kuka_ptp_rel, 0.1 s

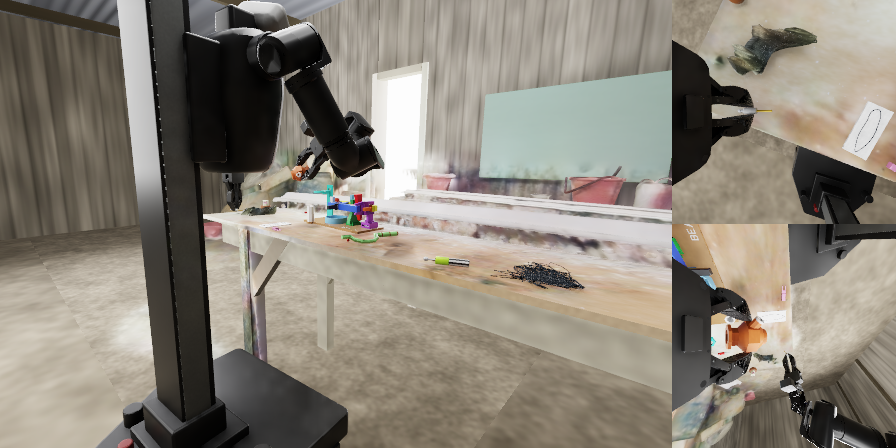R joints -33 -14 34 -100 25 -31 84, 369 113 214, -8 74 -67, 25 66 70, 58. L joints 113 89 87 -115 9 38 -54, 314 477 49, 0 -1 -100, -97 -24 0, 13. Camera -577 -840 258, 76 62 -18, 63 -77 0

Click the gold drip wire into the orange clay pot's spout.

R: GRIP(44.2)
L: PTP_REL {A1 0.19, A2 -1.90, A3 -0.20, A4 -3.84, A5 -0.66, A6 -0.39, A7 2.44}
L: GRIP(0.0)
